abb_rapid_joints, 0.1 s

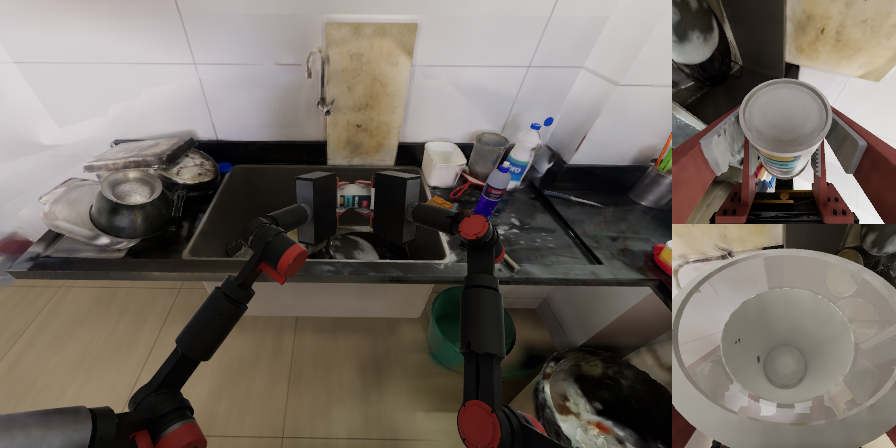R joints 133 -118 -66 -75 18 63 47, 665 -61 230, 73 59 -35, -42 -1 -91, 61. L joints -111 -116 128 -87 18 51 -114, 665 -18 230, 78 -50 -36, 42 0 91, 55. Torso joints 647. Base. Head 0 44. Camera 105 0 671, 72 0 -69, 0 -100 0
T_ROB_R: MoveAbsJ [132.8,-117.7,-65.9,-74.5,18.1,63.2,47.3], vmax, fine, tool0;
T_ROB_R: g_MoveTo 61.0;
T_ROB_L: MoveAbsJ [-111.2,-116.5,128.4,-86.6,17.7,51.4,-113.6], vmax, fine, tool0;
T_ROB_L: g_MoveTo 54.7;
Set_torso [646.6];
Set_base [0.0,0.0,0.0];
Set_head [0.0,43.9];

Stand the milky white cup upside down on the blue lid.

T_ROB_R: g_MoveTo 57.8;
T_ROB_L: g_MoveTo 49.5;
